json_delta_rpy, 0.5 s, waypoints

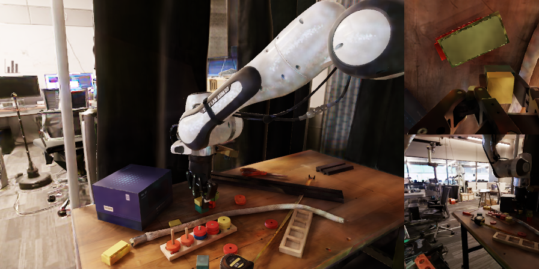R 677 -30 44, 1 0 -100, -99 14 -1, 32. Camera 121 479 461, 71 -66 -25, -69 -73 -3

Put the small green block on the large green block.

{"arm": {"position": {"x": -97.0, "y": 87.0, "z": 58.2}, "rotation": {"roll": 0.1, "pitch": 1.3, "yaw": -22.0}, "grip": 0.00}}
